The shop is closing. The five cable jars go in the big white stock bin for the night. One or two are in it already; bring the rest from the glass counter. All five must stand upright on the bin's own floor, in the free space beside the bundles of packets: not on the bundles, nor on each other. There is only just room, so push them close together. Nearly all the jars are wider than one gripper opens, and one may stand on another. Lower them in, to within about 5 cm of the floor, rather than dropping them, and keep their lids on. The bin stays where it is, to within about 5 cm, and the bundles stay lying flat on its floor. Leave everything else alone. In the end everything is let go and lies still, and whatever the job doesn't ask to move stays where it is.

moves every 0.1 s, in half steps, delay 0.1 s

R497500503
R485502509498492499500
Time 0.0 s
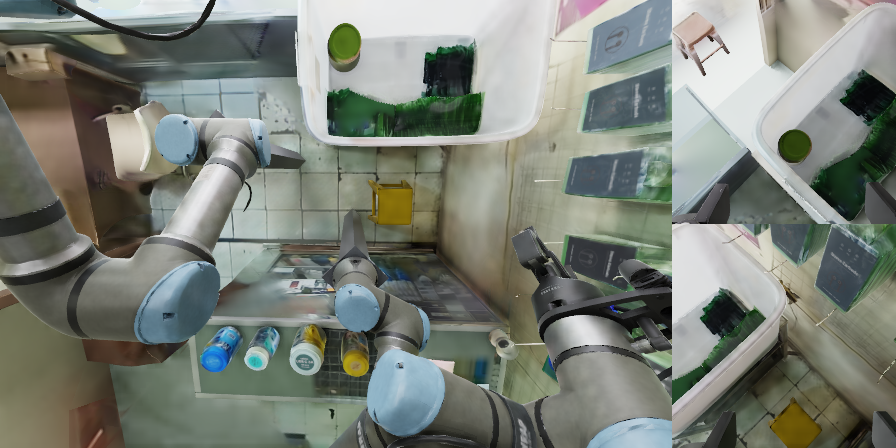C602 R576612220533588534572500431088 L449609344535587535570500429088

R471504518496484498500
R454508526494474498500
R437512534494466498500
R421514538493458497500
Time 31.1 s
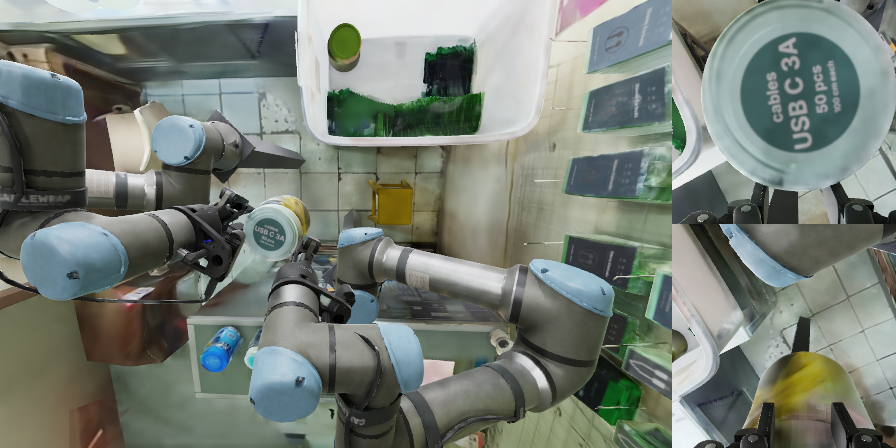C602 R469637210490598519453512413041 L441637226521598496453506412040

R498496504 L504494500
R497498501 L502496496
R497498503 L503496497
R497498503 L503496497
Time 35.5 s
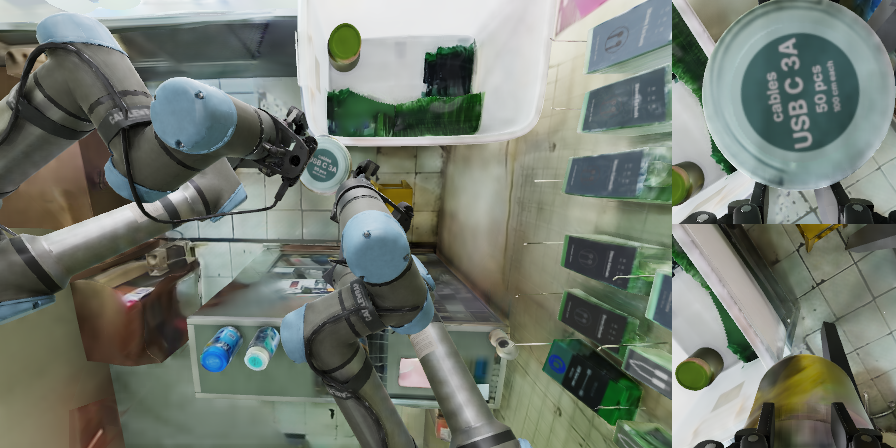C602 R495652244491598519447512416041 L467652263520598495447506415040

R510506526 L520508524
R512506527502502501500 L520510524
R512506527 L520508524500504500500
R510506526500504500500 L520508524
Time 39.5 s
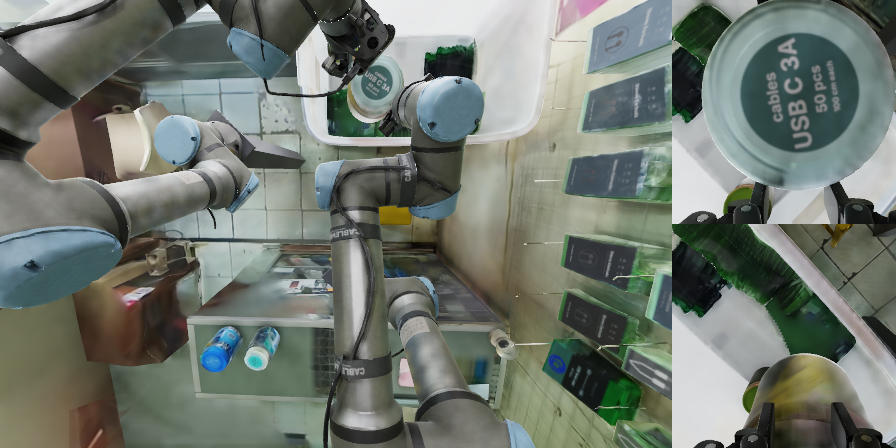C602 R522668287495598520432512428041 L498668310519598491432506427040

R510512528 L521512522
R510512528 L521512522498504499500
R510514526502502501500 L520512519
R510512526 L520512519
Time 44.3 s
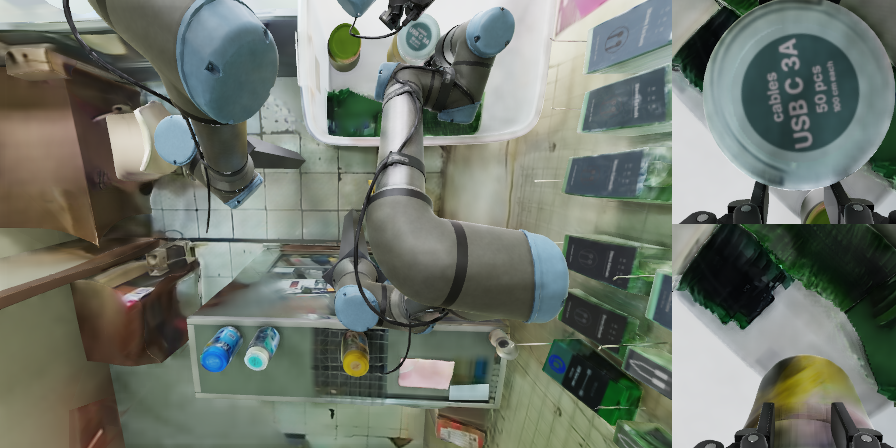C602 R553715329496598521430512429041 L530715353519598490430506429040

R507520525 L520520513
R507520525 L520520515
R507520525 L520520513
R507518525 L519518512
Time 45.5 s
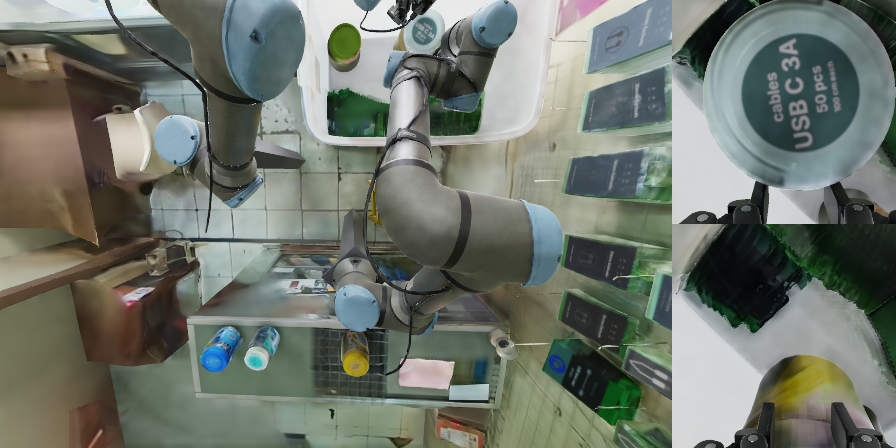C602 R559724337496598521430512430041 L536725361518598490430506429040

R499508513 L511508500
R497508512 L511508500
R497506512 L509506500
R497506512 L511506500
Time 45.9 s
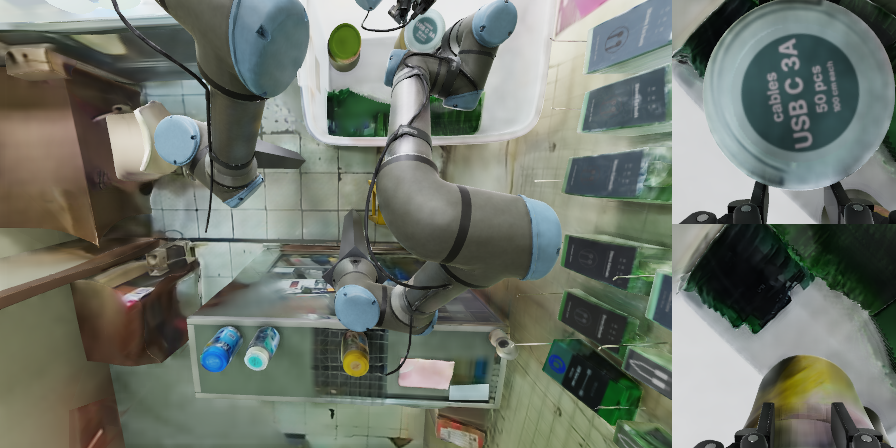C602 R560726338496598521430512429041 L536727362519598490430506429040

R496502509 L508502497
R495502507 L508504497
R493504506 L507502494
R493506506 L506504496
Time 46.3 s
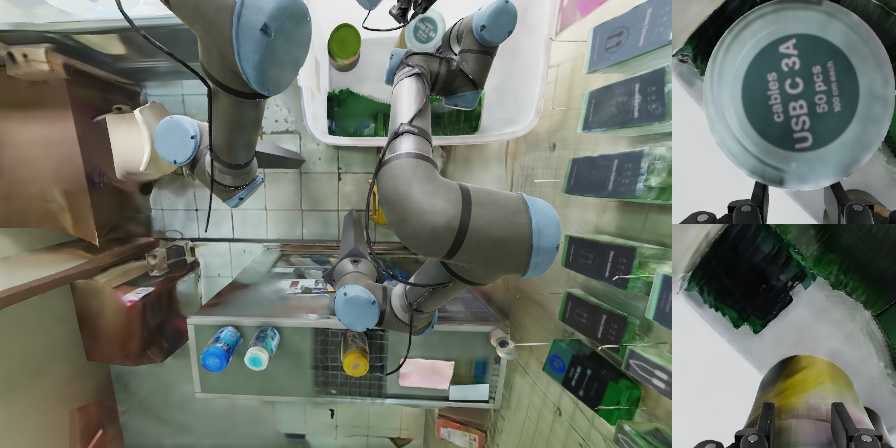C602 R560727339496598521430512429041 L537728362519598490430506429040

R493506506 L506504496
R493504506 L506504496
R495504507 L506504496
R495504507 L508504497
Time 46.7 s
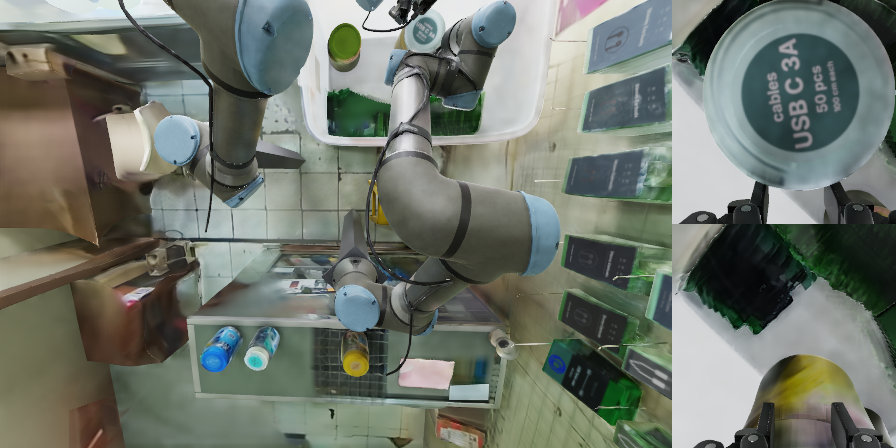C602 R560728339496598521430512429041 L537729362518598490430506429040

R494506508 L508504497
R495504507 L508504497
R493504506 L507502494
R493502506 L507502494
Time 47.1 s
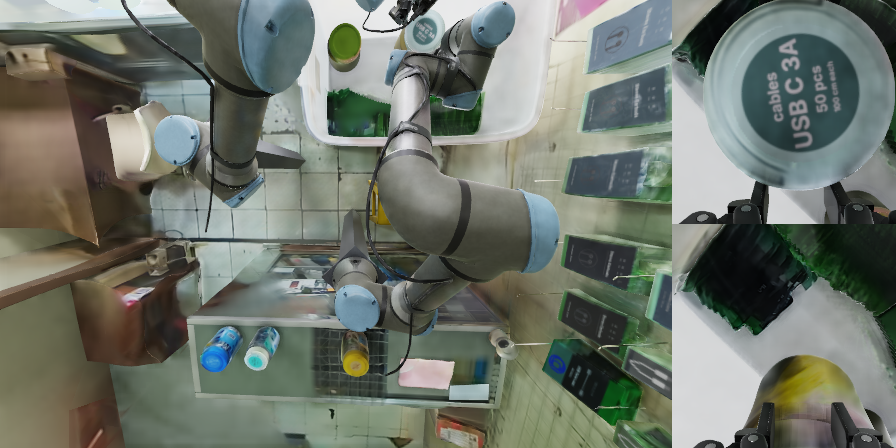C602 R560729339496598521430512429041 L537730363519598490430506429040

R493504506 L507502494
R493506506 L505504493
R493504506 L505504493
R493502506 L505502493
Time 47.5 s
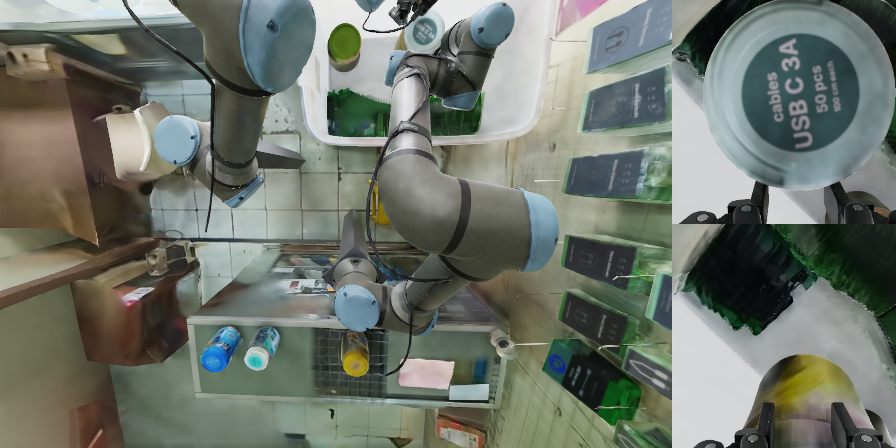C602 R561730339496598521430512430041 L537730363519598490430506429040

R493500506 L505500493
R493500506 L505498493
R493500506 L505498493
R493498506 L505498493
R493498506 L505498493
R493498506 L505498493
R493498506 L505498493
R493504506 L505506493
R494510504 L505514493
R494520504 L506526492
R494524504 L506530492
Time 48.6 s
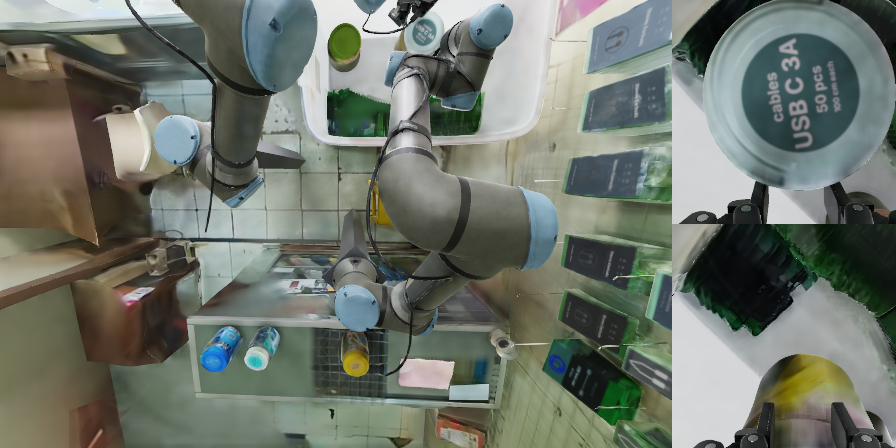C602 R561731339496598521430512430041 L537732363519598490430506429040

R495526502 L506534492
R495524502499500502500 L507532490
R495528502 L507532490
R495532502 L506532492
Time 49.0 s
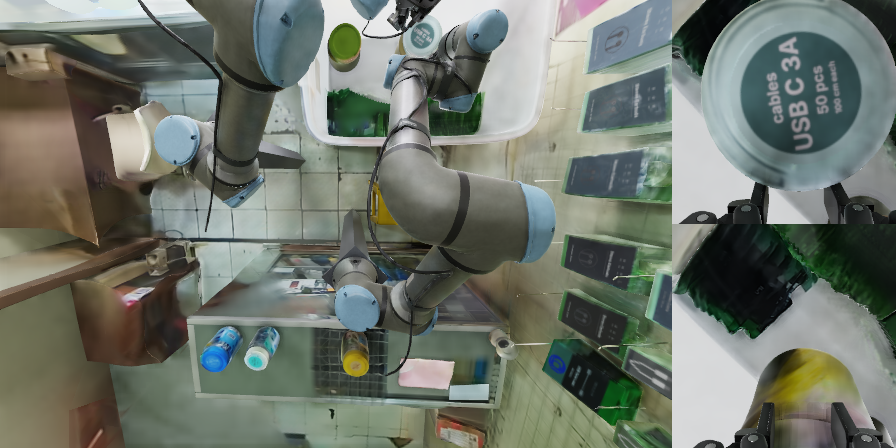C602 R561736339496598521430512430041 L537738363519598490430506429040

R494532504 L506534492
R494532504 L506532492
R494534504 L506532492
R496532505 L507530494
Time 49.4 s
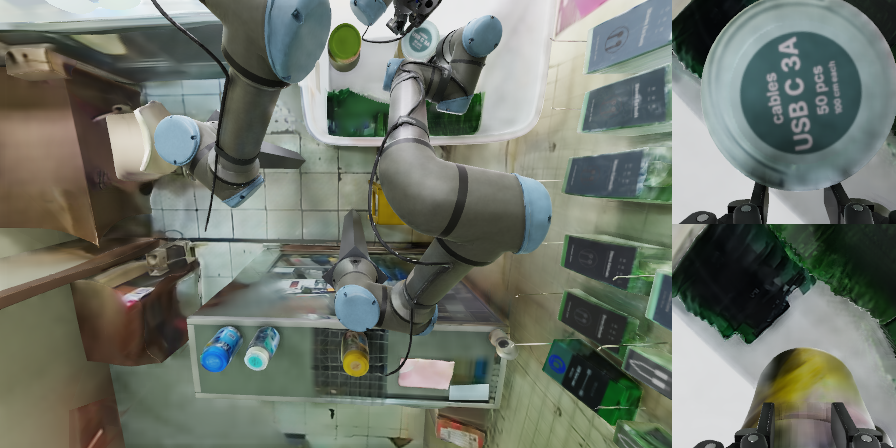C602 R561742339495598520430511430041 L537744362519598490430506429040

R495532507 L507532494
R495530507 L507532494
R495532507 L505532493
R495532507 L507530494
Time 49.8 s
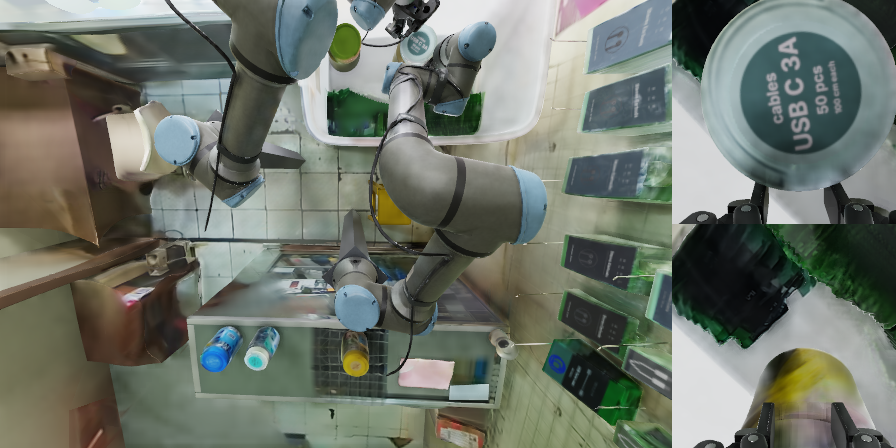C602 R561748339495598520430511430041 L537750362519598490430506429040

R496532505 L507530494
R494532504 L507532494
R494532504 L505532493
R495532507 L507532494
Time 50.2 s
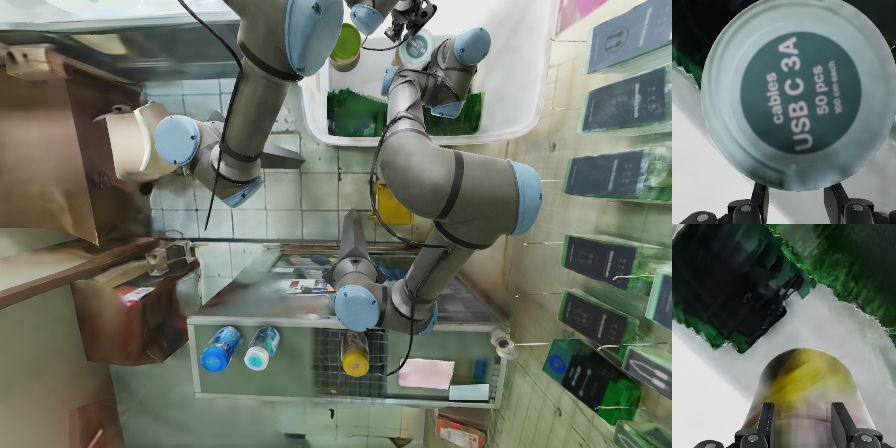C602 R561754339495598520430511430041 L537756362519598490430506429040

R495532507 L507530494
R495532507 L507532494
R493532506 L505532493
R493530506 L505532493
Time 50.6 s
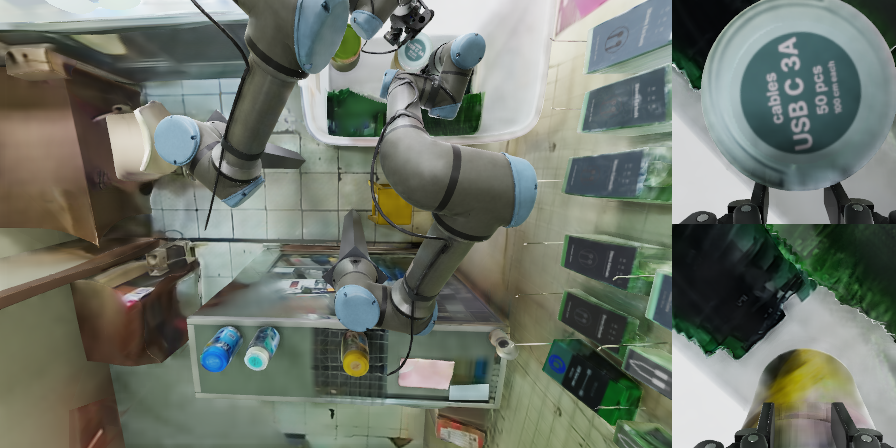C602 R561760339495598520430511430041 L537762362519598490430506429040

R493528506 L507530494
R493528506 L507526494
R493520506 L507520494
R493518506 L505518493
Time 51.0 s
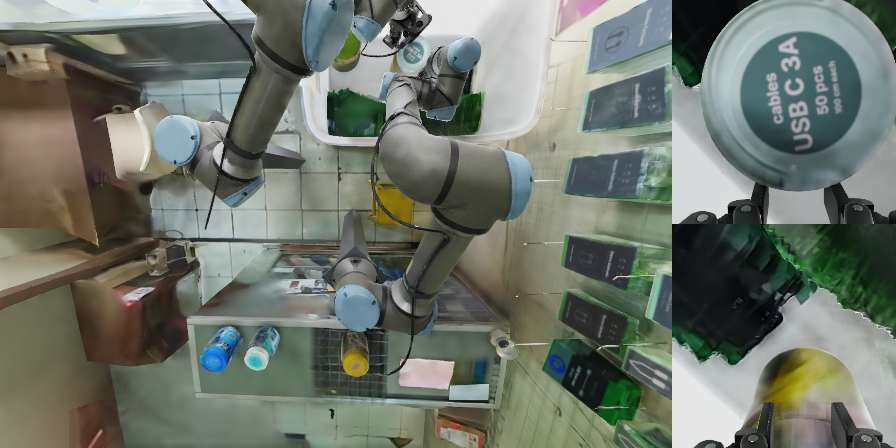C602 R561765339495598520430511430041 L537768362519598490430506429040

R493518506 L507518494
R493520506 L507518494
R495518507 L507516494
R495514507 L505514493
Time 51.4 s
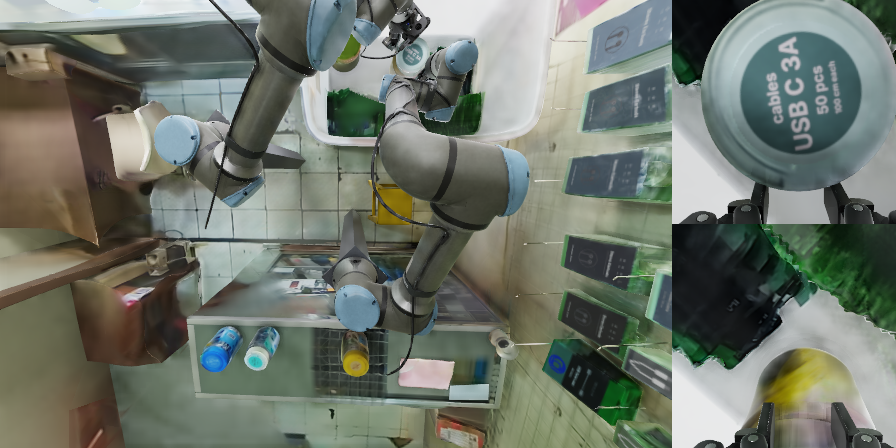C602 R561769339495598520430511430041 L537771362519598490430506429040

R493512506 L505510493
R493510506 L507510494
R493510506 L507510494
R493510506 L507510494
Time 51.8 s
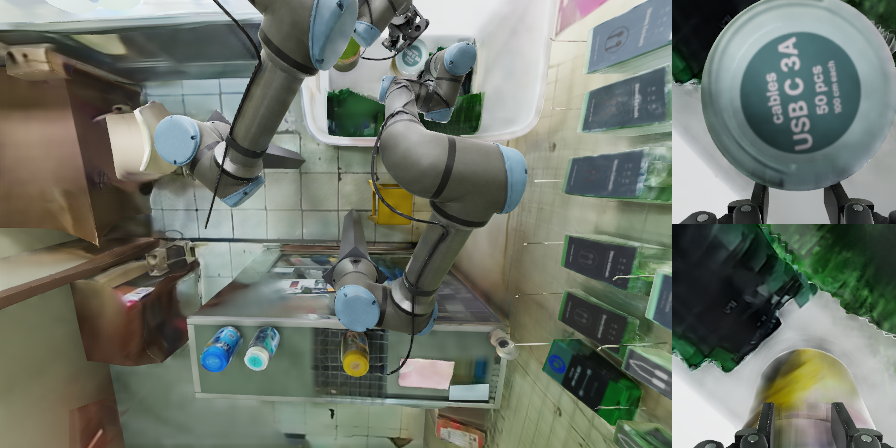C602 R561771339495598520430511430041 L537773362519598490430506429040

R493508506 L505508493
R493508506 L507508494
R493508506 L507508494
R493506506 L507506494
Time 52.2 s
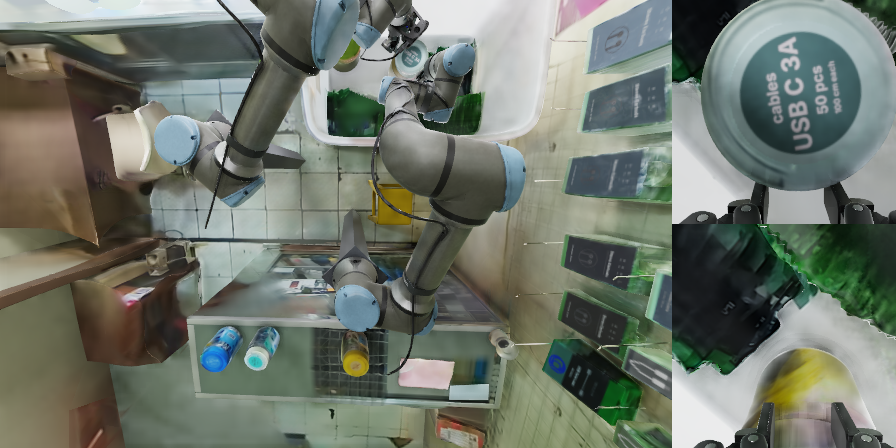C602 R561773339495598520430511430041 L537775362519598490430506429040

R493504506 L505502493
R496504505 L507502494
R496504505 L506502496
R496504505 L504504495
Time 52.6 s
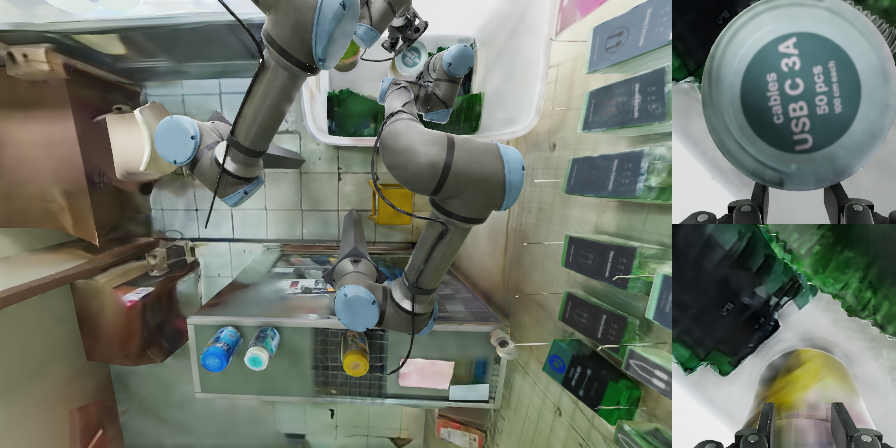C602 R561774339495598520430511430041 L537776362519598490430506429040

R496504505 L504504495
R496504505 L504502495
R497504503 L504502495
R497504503 L503502497
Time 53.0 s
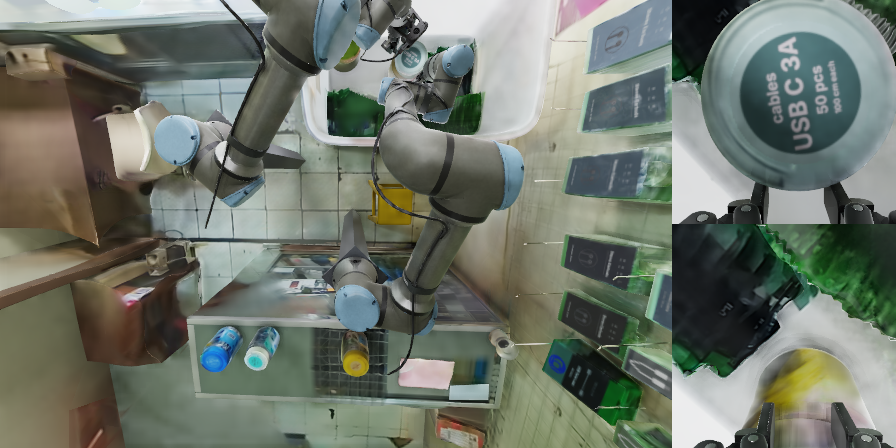C602 R561774339495598520430511430041 L537777362519598490430506429040

R497504503 L503504497
R497506503 L503506497
R497506503 L503504497
R497506503 L503504497
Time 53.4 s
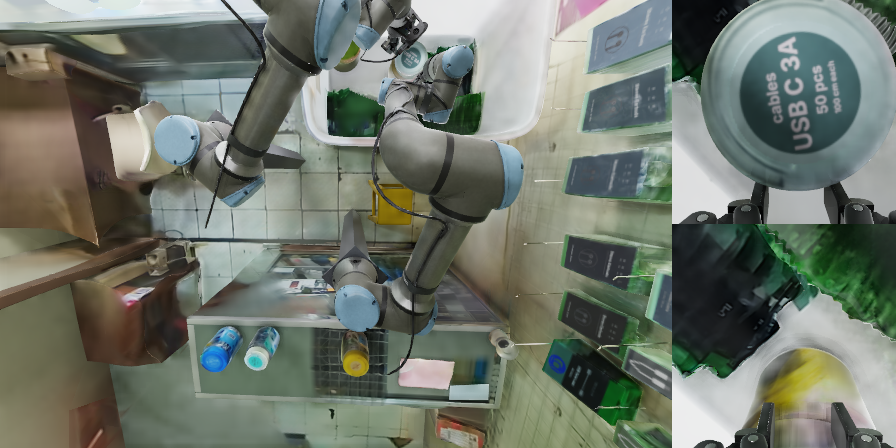C602 R561775339495598520430511430041 L537778362519598490430506429040

R497504503 L503502497
R497502503 L503502497
R497502503 L504500500
R497500503 L504500500
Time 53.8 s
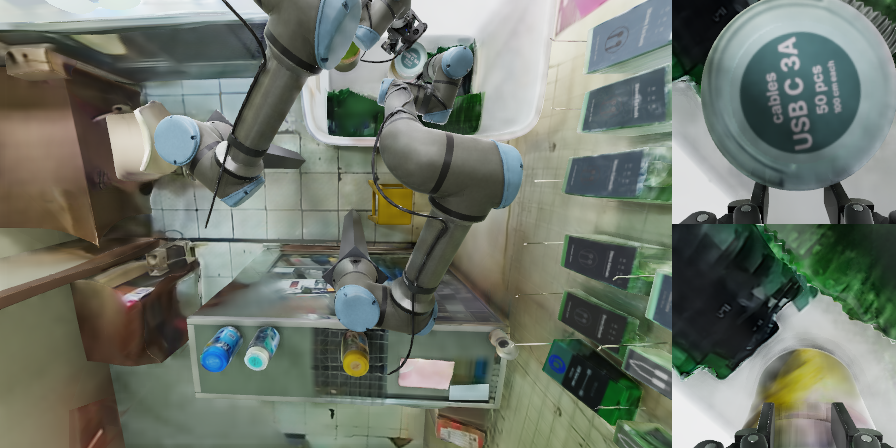C602 R561776338495598520430511430041 L537778362519598489430506429040

R497500503 L503500499
R497500503 L503498497
R497500503 L503498497
R497500503 L503498497
R497500503 L503498497
R497500503 L499488502
R497500503 L492480508
R497500503 L492438508499502502509
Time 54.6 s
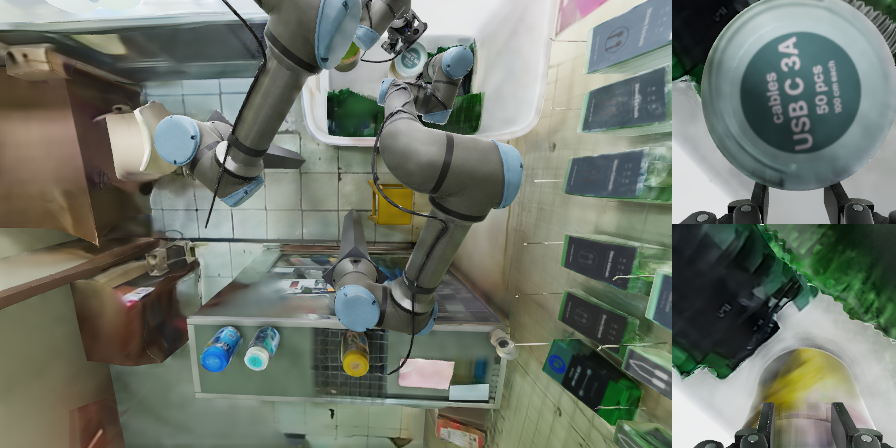C602 R561776339495598521430511430041 L537778362519598489430506429040

L495406507500500500509
L498384499500500500525
L495390491500500500517
L485386480500498500530
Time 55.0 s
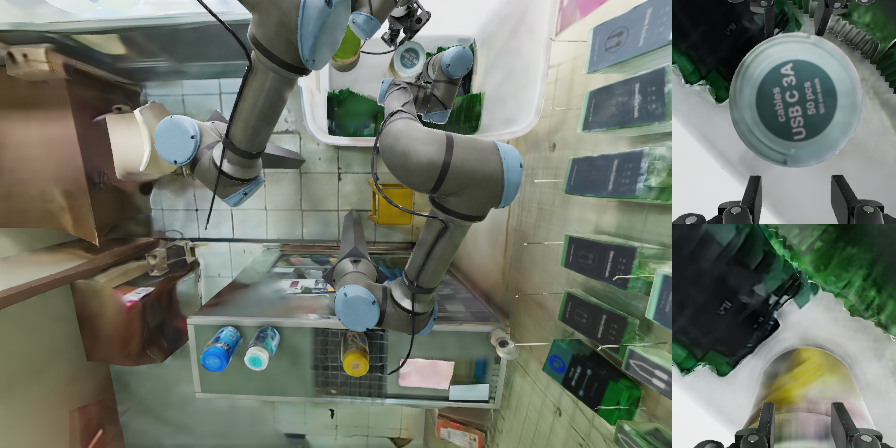C602 R560776339495598521430511429041 L536762363518598489430505429055

L476380466500498500518
L462384447500496500521
L454390434500496500510
L443406421500496500508
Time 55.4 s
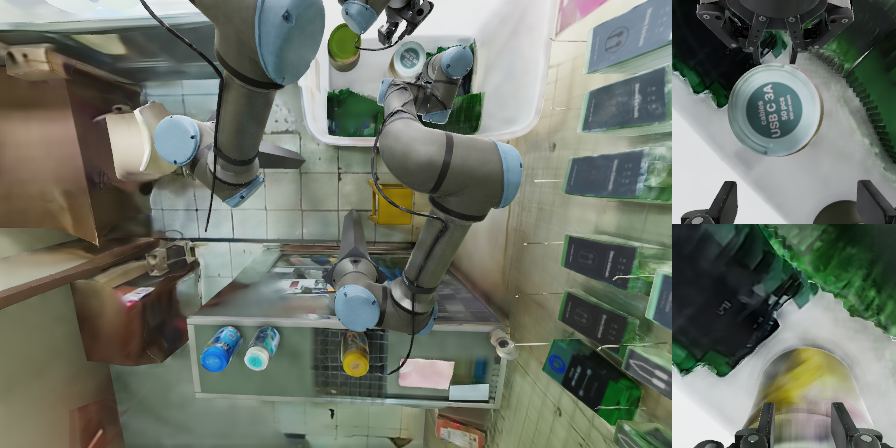C602 R560776339495598521430511429041 L531742356518598489431505428083

L441412416500496500500
L436422411500494500500
L436422411500494500500
L435424409500494500500
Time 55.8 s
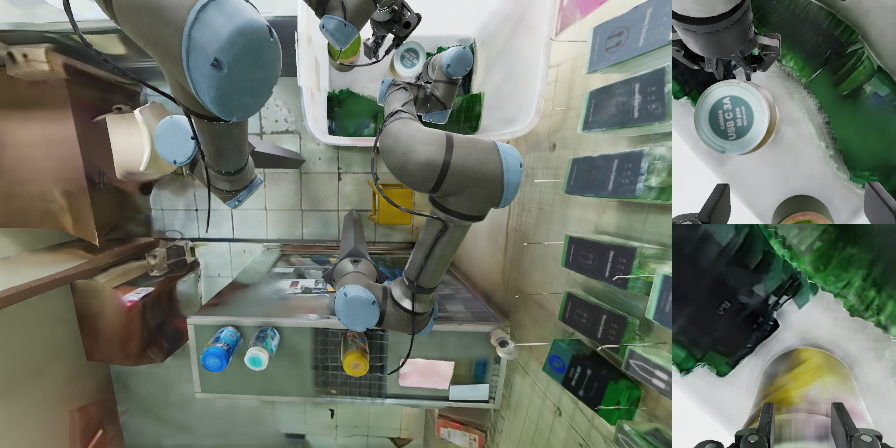C602 R560776339495598521430511429041 L519727341518598489433504426087

L435424409
L433424408500494500500
L432426410
L435424409500494500500
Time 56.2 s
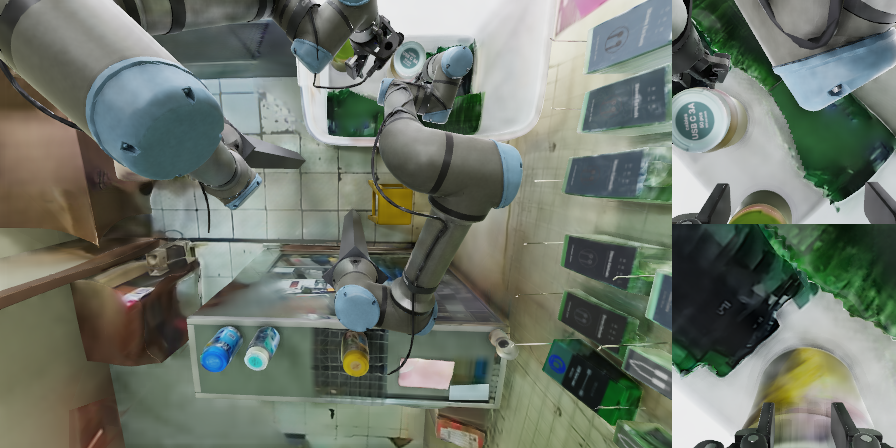C602 R560776339495598521430511429041 L507713324518598489435504424087

L435426409500494500500
L435424409499494502500
L433426408499494502500
L433426408500494500500
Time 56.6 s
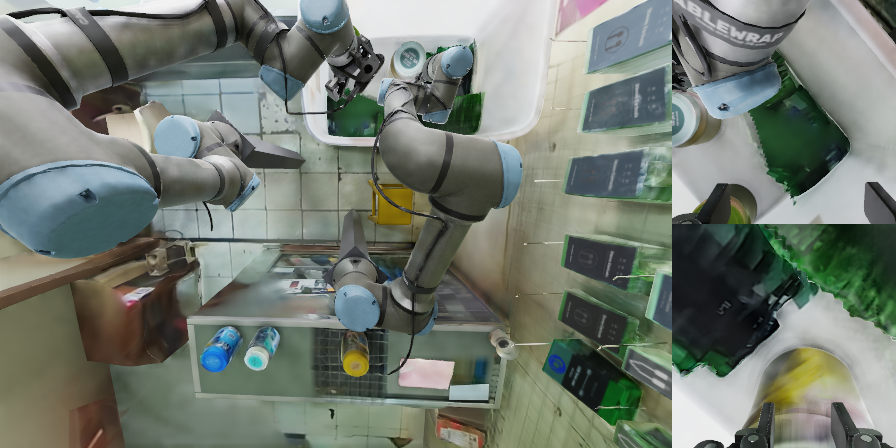C602 R560776339495598521430511429041 L495700308518598490438503421087

L433428408500494500500
L432426410498494499500
L432426410
L433426408500494500500
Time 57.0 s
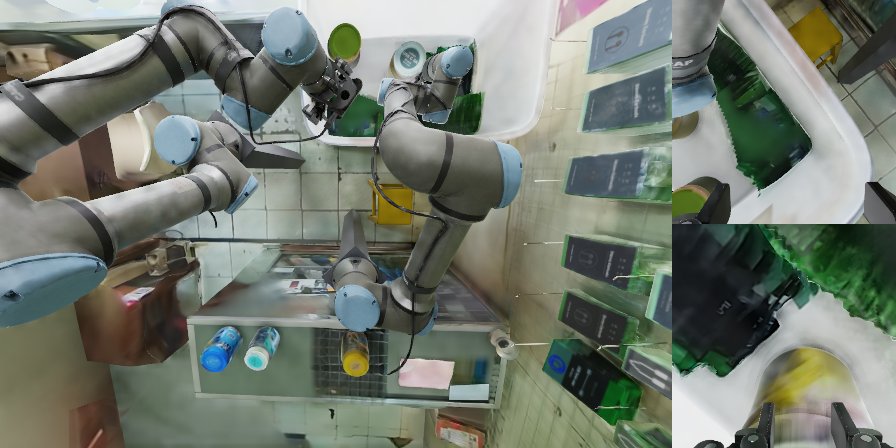C602 R560776339495598521430511429041 L483686291518598490441502419087

L435428409
L433428408500494500500
L432428410498494499500
L435424409498494499500
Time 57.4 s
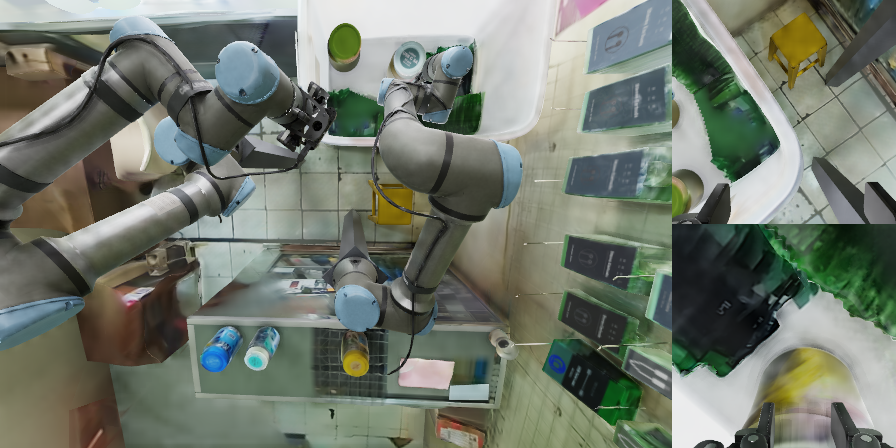C602 R560776339495598521430511429041 L470673275518598490444502417087

L435424409500494500500
L435426409
L432426410500494500500
L434426410500494500500
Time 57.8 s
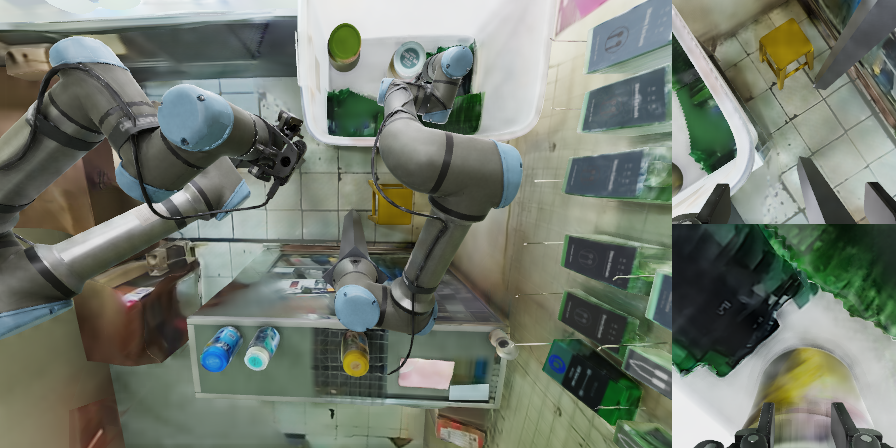C602 R560776339495598521430511429041 L458660258518598490447501415087

L432426410500494500500
L432426410500494500500
L432426410
L437430414498494499500
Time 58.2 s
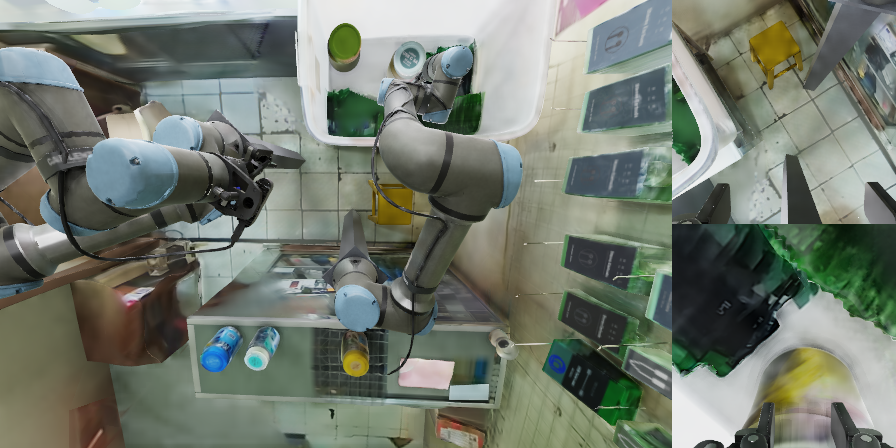C602 R560776339495598521430511429041 L446647242518598491450501413087

L439436419
L446442429500494500500
L450446435
L466462453499496502500
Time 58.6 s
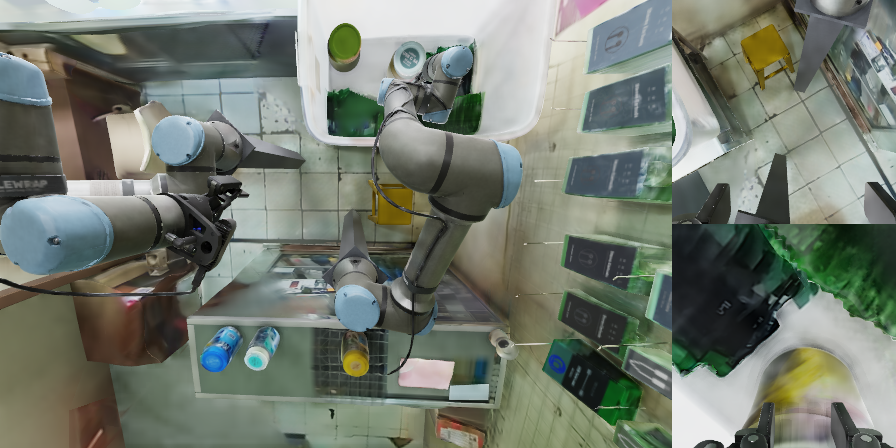C602 R560776339495598521430511429041 L435635227519598491453501412087

L477474468
L490490487
L494494493
hold
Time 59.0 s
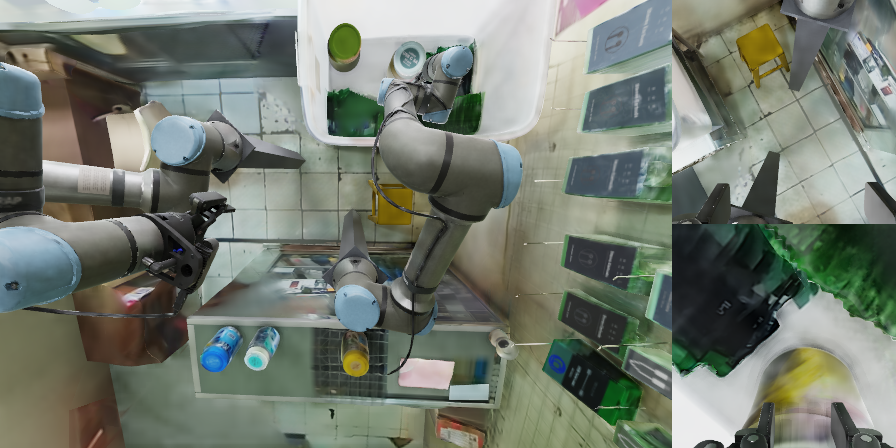C602 R560776339495598521430511429041 L431631222518598491454500411087

hold
R497506497494510499508
R492512494487520499508
R487518490480532500519
R485520489478536501511
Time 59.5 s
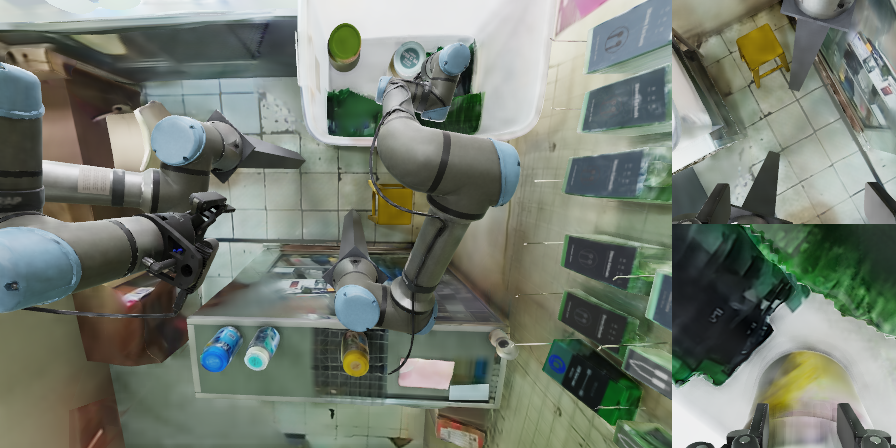C602 R559777338497599516425508435049 L431631222518598491454500411087

R483518488480540502515
R481514488484540502505
R479508489493544501505
R477502488497544501500
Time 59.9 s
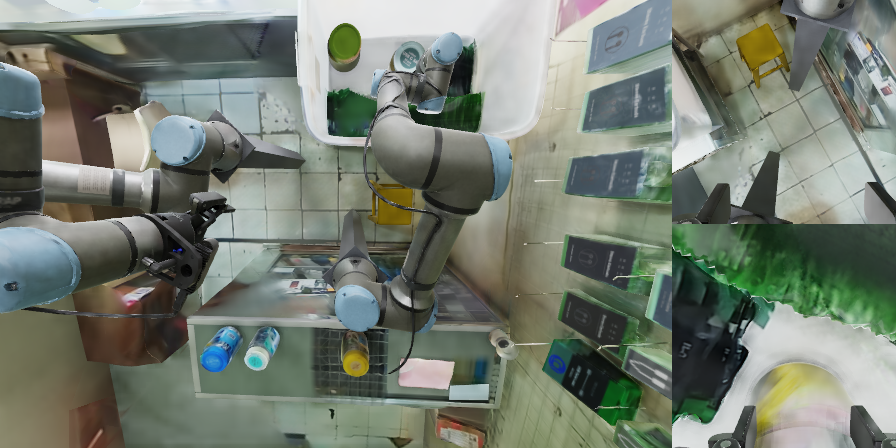C602 R556780336498600505411500455064 L431631222518598491454500411087

R476500490500546500500
R476494496500546500500
R474494500500546500500
R474494500500546500500
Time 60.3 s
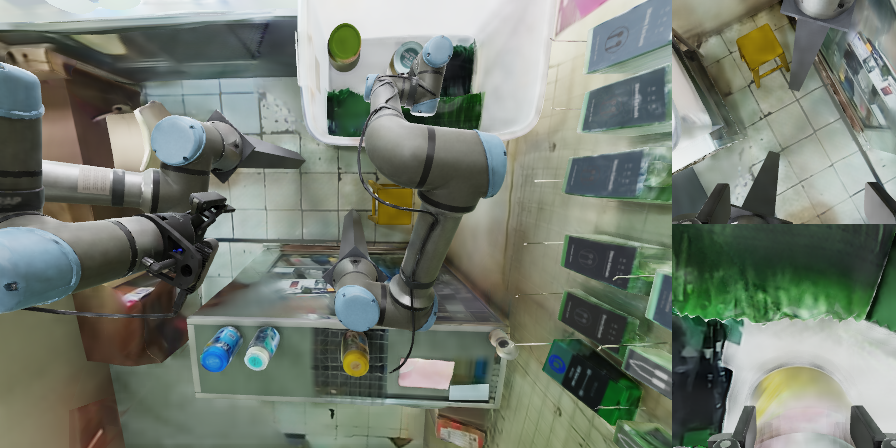C602 R551781334499600505402500482064 L431631222518598491454500411087

R475494502501546498500
R476494505501546498500
R480494515500540500500
R486494522500536500500
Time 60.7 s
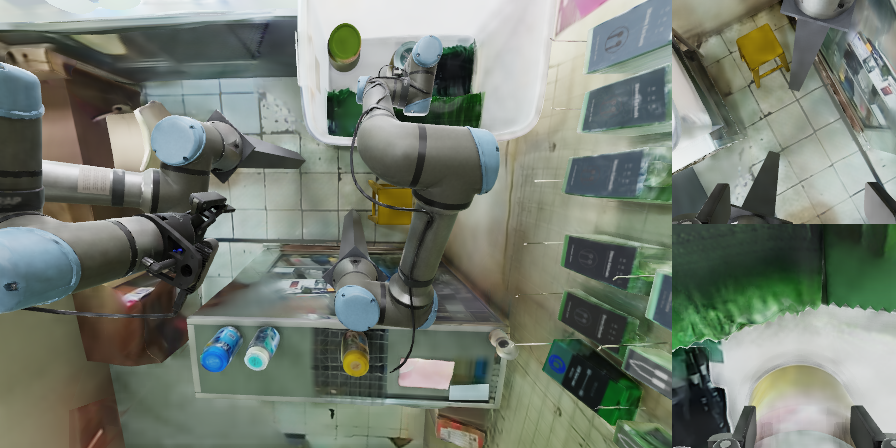C602 R547781335501600505401500511064 L431631222518598491454500411087

R497496532500520500500
R503500529500508500500
R508500532
R509500530
